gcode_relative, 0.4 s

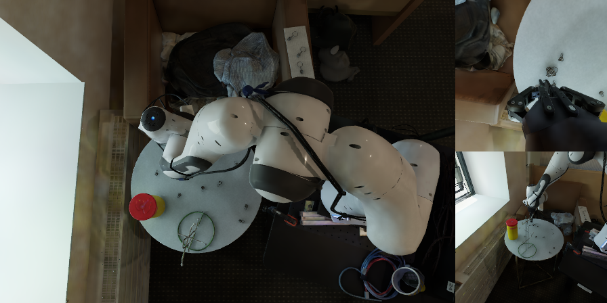R 613 -24 -53, -1 0 -100, -53 85 0, 12. Camera 370 111 1011, 4 -15 -99, -96 -29 0

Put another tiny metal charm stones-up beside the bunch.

G91 G1 X0.2 Y0.2 Z-2.8 A0.1 B0.0 C0.1 S0.3
